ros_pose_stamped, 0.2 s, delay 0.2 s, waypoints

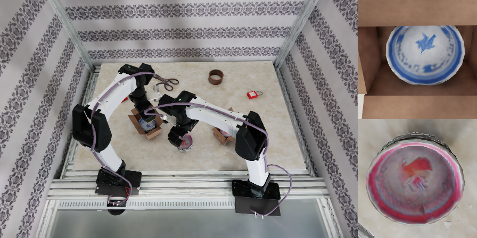R 186 21 130, 0 -2 -100, 86 -50 1, 92. L 275 214 161, -1 2 -100, -78 -63 0, 92. Camera -193 -7 925, 50 6 -87, 9 -100 -2
right_pose: {position: {x: 0.1865, y: 0.0211, z: 0.1299}, orientation: {x: 0.867, y: 0.498, z: -0.006, w: 0.007}}
right_gripper: {position: 0.0916}
left_pose: {position: {x: 0.2752, y: 0.2145, z: 0.1606}, orientation: {x: -0.903, y: 0.430, z: 0.008, w: 0.007}}
left_gripper: {position: 0.0921}

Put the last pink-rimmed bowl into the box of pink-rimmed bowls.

right_pose: {position: {x: 0.1856, y: 0.0311, z: 0.1199}, orientation: {x: 0.866, y: 0.500, z: -0.006, w: 0.006}}
right_gripper: {position: 0.0926}
left_pose: {position: {x: 0.2752, y: 0.2132, z: 0.1596}, orientation: {x: -0.902, y: 0.431, z: 0.015, w: 0.005}}
left_gripper: {position: 0.0928}
